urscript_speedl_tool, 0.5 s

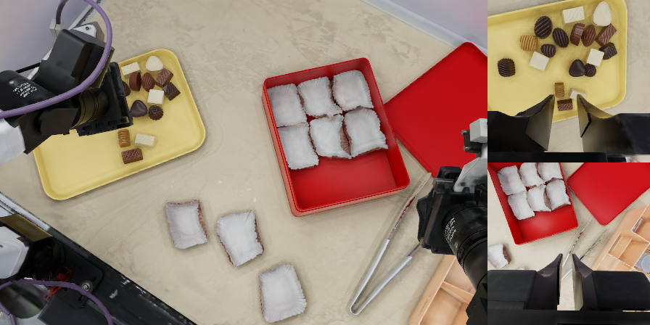R 241 544 95, 5 72 69, 100 0 -7, 13. L -221 676 268, 2 88 48, 98 -12 17, 36. Camera 751, 0 96 27, 100 0 0

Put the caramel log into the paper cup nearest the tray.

speedl(in_tool([0.002, 0.000, 0.000, 0.00, 0.01, 0.00]), a=5) # right
rq_move(216) # right
speedl(in_tool([-0.035, -0.013, 0.046, 0.14, -0.19, 0.03]), a=5) # left
rq_move(151) # left
